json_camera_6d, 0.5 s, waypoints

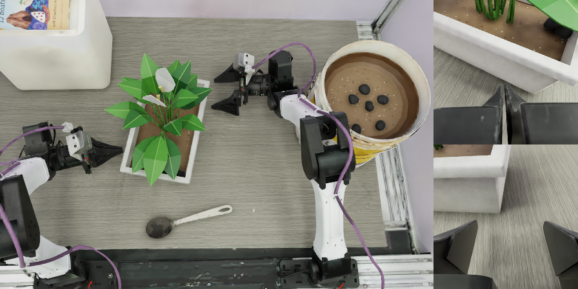R 1 -148 1111, -99 -2 10, 6 -91 41, 86. L -257 15 1013, 94 -24 24, 31 90 -32, 0. Camera 1054, 4 -31 -95
{"right": {"position": [0.001, -0.148, 1.111], "rotation": [-0.086, -0.415, -0.906, 0.062, -0.909, 0.411], "gripper": 0.086}, "left": {"position": [-0.257, 0.015, 1.013], "rotation": [0.144, -0.375, -0.916, 0.307, 0.897, -0.319], "gripper": 0.000}}

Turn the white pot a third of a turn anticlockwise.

{"right": {"position": [-0.002, -0.160, 1.083], "rotation": [-0.037, -0.325, -0.945, -0.010, -0.946, 0.325], "gripper": 0.086}, "left": {"position": [-0.257, 0.015, 1.013], "rotation": [0.148, -0.370, -0.917, 0.305, 0.899, -0.313], "gripper": 0.000}}
